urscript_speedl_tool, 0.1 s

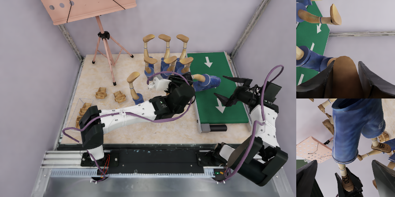R 335 622 419, -49 35 80, -29 80 -53, 93. L 150 553 425, 15 15 98, 19 -97 13, 35. Camera 860, -3 87 50, 100 4 0

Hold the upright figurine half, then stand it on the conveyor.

speedl(in_tool([-0.001, 0.004, 0.001, 0.00, 0.00, 0.00]), a=5) # right
rq_move(0) # right
speedl(in_tool([0.000, 0.000, 0.000, 0.00, 0.00, 0.00]), a=5) # left
rq_move(255) # left
